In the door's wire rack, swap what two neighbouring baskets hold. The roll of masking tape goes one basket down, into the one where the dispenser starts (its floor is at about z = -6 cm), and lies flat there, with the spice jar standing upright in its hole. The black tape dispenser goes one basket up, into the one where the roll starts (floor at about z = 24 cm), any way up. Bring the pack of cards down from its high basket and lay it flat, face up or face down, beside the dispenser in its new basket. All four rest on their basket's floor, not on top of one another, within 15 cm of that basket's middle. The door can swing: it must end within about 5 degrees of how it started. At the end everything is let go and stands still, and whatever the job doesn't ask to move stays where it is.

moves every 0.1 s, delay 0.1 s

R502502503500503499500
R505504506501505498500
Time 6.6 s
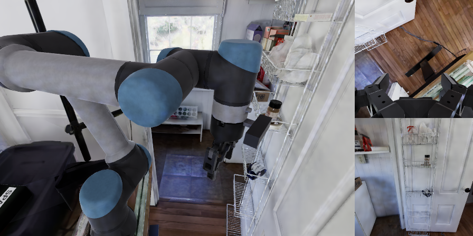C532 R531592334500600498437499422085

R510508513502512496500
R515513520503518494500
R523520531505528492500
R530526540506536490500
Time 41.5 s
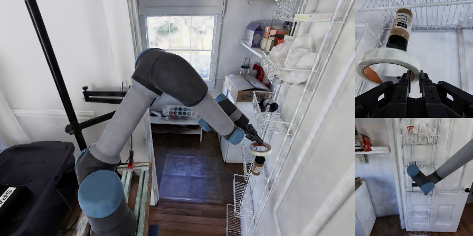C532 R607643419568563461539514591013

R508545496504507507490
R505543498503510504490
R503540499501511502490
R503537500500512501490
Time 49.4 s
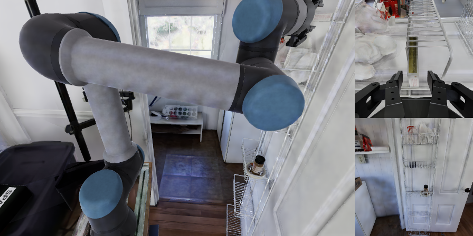C532 R595505388578500562500400500029

R503502502500500500471
R502502501501500500485
R501501501501500500490
R501501500500500500490
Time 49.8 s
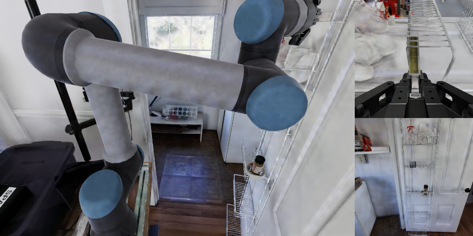C532 R595505388578500562500400500010

R500500500500500500490
R498499499
R495498497
R490496493501501499490
R485494490
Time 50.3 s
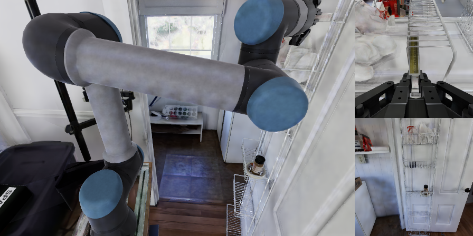C532 R595505388578500562500400500010

R482490483503501498490
R480486478504501497490
R483484468505502496490
R487483460506503495490
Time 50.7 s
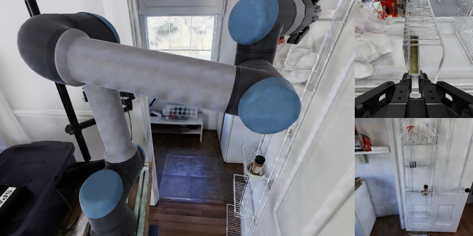C532 R591502383579496561497400497010

R485492457505503495490
R483501455505503495490
R481523459503502496490
R479542462502502497490
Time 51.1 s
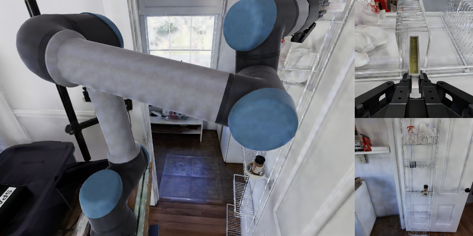C532 R588501373580490559493400493010

R482570469500501500490
R485592475498500502490
R489607479497500503490
R491617482496500504490
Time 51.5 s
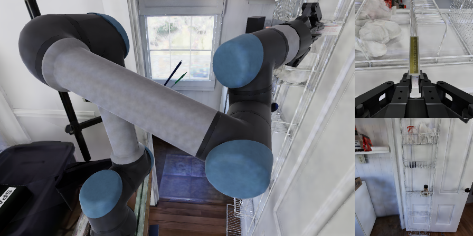C532 R585518366580490559493400493010

R493622487496500505490
R494625491496499505490
R495626494496499505490
R496627496496499505490
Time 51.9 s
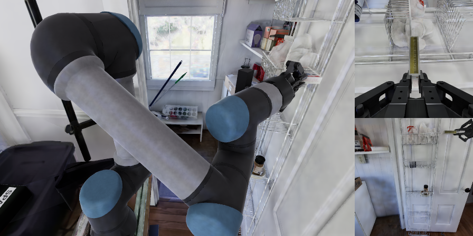C532 R584548363581495559497400496010

R497627496496499505490
R497626497495499505490
R498614504496498504490
R499602511497498502490
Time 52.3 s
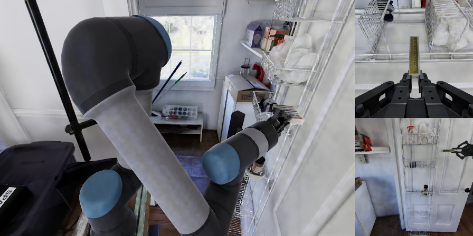C532 R584578362580501560501400500010

R499574520499497500490
R499550527501497499490
R499529523501497498490
R499515516
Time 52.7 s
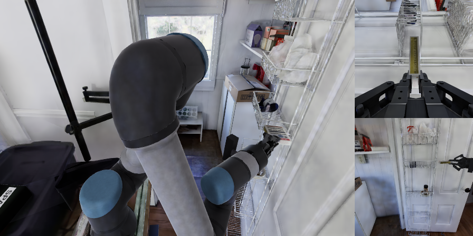C532 R584595367579501562501400501010

R500507509
R500503504
R500502502
hold
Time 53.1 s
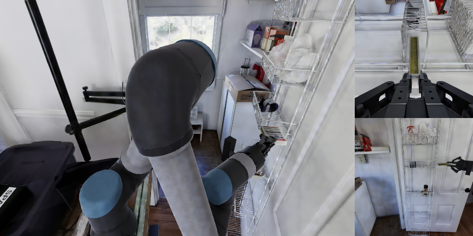C532 R584597369578500563500400500010

hold
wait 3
R508500503501501500490
R516500507501502499490
R520500518502502498490
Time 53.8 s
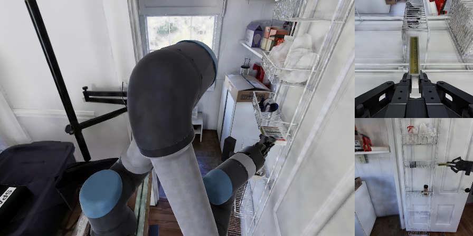C532 R584597369578500562500400500010

R521501528503502498490
R517503536502501498490
R512505540
R509508540
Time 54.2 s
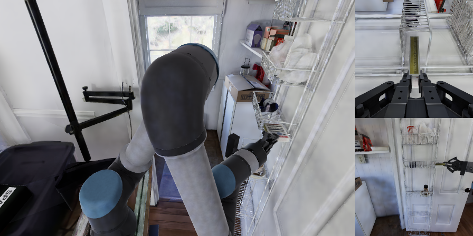C532 R589598376579497561498400498010

R507511539499500501490
R507511533
R506511529498500502490
R506509522
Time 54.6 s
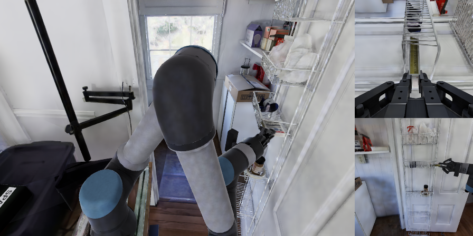C532 R591600385579498561498400499010

R505507516
R503505510499500502526
R502504506499500501526
R501503503500500501526
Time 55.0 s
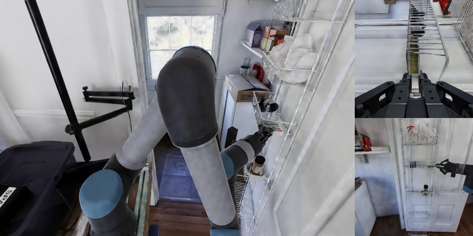C532 R592601389579500561500400500010

R501502502500500501526
R501501501500500500517
hold
hold
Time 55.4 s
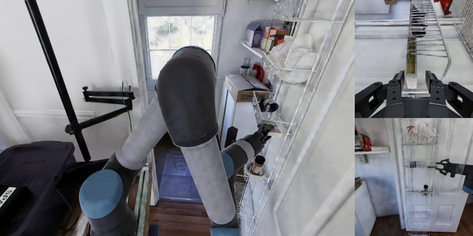C532 R592602389579500561500400500036

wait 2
R497500498
R494500496
R487501490
R480501485
R466500474500500500517
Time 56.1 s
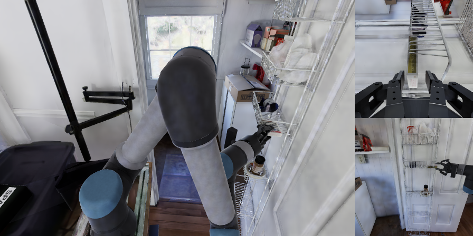C532 R591602388579500561500400500036

R455499465500500500517
R445498458500500500540
R438497453500500500540
R445497459500500500537
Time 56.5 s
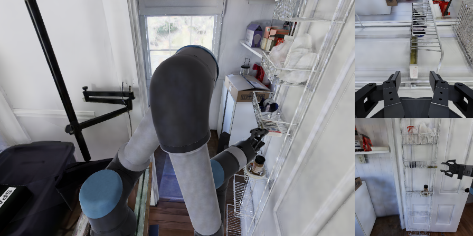C532 R580603379579500561500400500053

R454497467500500500532
R468497478499500500519
R480497487499500500509
R489498494
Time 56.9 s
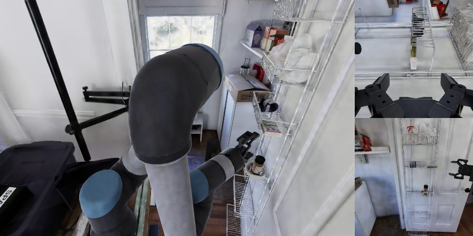C532 R570602371579500561501400500085

R494498497
R496498499
R497498500
R498499500
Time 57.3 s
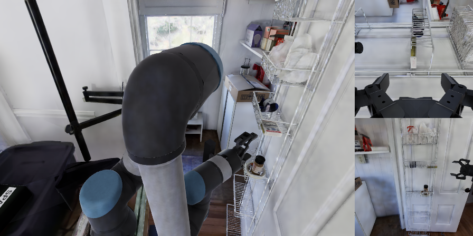C532 R569602371579501561501400500085

hold
hold
hold
hold
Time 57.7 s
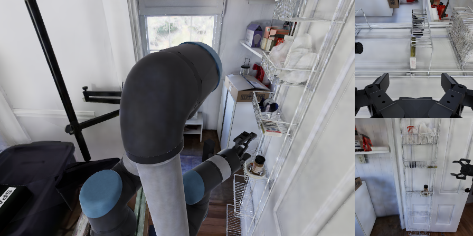C532 R568602371579501561501400500085

hold
hold
hold
hold
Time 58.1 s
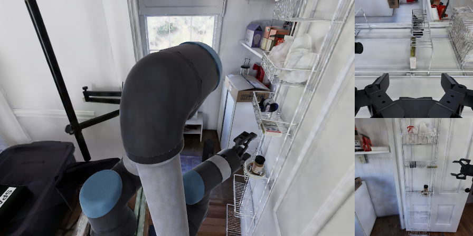C532 R568602371579501561501400500085

hold
hold
hold
hold
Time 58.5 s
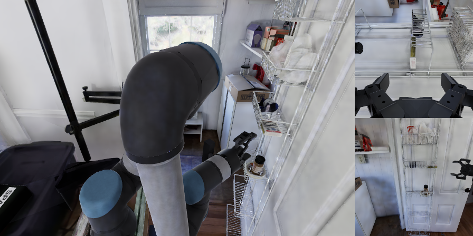C532 R568602371579501561501400500085

hold
hold
hold
hold
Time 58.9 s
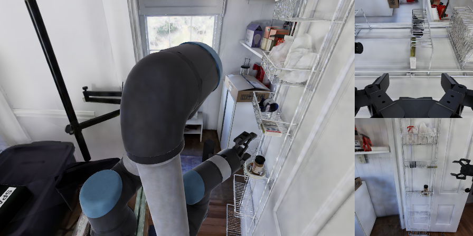C532 R568602371579501561501400500085

done
